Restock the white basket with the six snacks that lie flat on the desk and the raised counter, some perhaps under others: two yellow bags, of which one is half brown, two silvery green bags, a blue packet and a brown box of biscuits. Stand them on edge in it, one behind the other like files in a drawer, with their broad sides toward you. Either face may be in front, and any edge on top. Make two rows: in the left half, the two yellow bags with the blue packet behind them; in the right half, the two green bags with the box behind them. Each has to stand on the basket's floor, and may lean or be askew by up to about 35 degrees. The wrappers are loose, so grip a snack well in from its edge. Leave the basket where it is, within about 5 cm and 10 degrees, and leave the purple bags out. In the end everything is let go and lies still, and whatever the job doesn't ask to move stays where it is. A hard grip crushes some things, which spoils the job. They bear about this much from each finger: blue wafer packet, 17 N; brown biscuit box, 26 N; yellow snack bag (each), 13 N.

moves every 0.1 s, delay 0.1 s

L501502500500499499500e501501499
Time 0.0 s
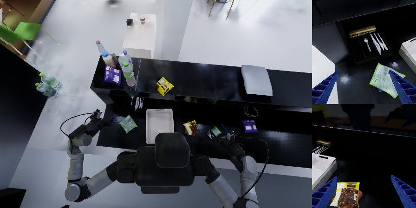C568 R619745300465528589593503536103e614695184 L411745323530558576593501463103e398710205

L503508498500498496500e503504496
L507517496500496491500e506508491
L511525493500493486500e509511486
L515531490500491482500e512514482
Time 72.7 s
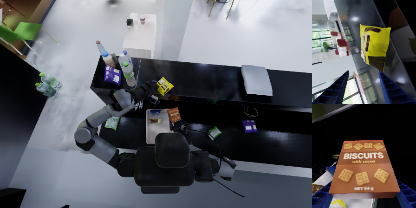C568 R539773326453504588587518545096e626742232 L504699363562550560464587465061e412674277

R434461493514469493500e507489548
R439466486514469491500e505484549
R446472480514470488500e504480548
R455479477515471485500e502475546
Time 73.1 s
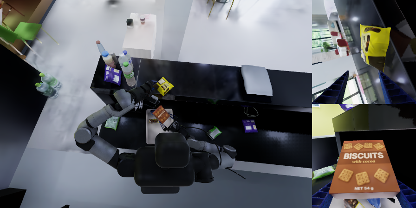C568 R513759321419498559559496581096e628736251 L504699363562550560464587465061e412674277

R463486476515472483500e501470544
R473493477515474480500e499466540
R484499481516476478500e498463535
R494503486516479477500e497462529
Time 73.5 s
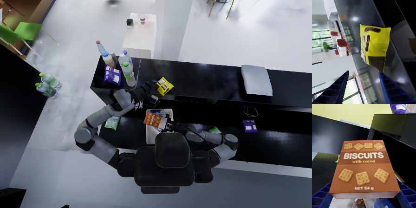C568 R501757311404514525519467592096e628723267 L504699363562550560464587465061e412674277

R503506494516483476500e497460525
R511507501516486476500e496459519
R518505509516489476500e496460514
R522502515516492477500e496461509
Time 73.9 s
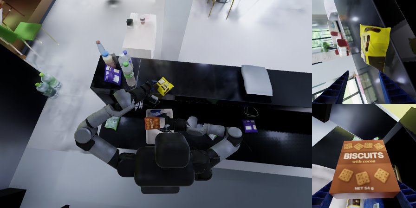C568 R504760310409540512488448585096e627709276 L504699363562550560464587465061e412674277

R526498521516495478500e496463505
R528495524515497479500e497466502
R529491526514499481500e497469499
R528487525513500483500e498472497
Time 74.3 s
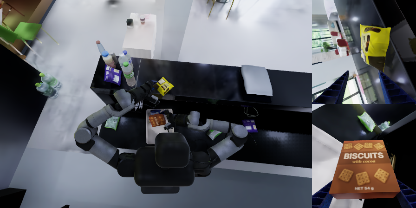C568 R517759320427566519463439569096e626694277 L504699363562550560464587465061e412674277

R527485524512501485500e498476495
R524484523511502487500e499480494
R521485520510503490500e499483494
R517486515508502492500e500487494
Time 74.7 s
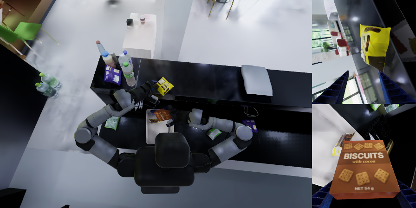C568 R526754328440574530453437562096e625686276 L504699363562550560464587465061e412674277

R513490510505502494500e500491496
R507493506503501497500e500495497
R504497503e500498498
R502499501
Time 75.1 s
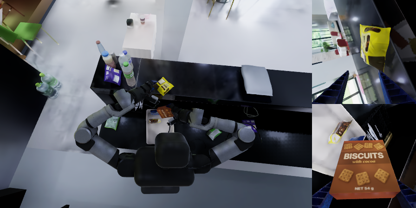C568 R530750332446576536450436558096e625682275 L504699363562550560464587465061e412674277

hold
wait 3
R500503501501499497500e497501504
R499513503502493490500e490503515
R495522505505485482500e479505528
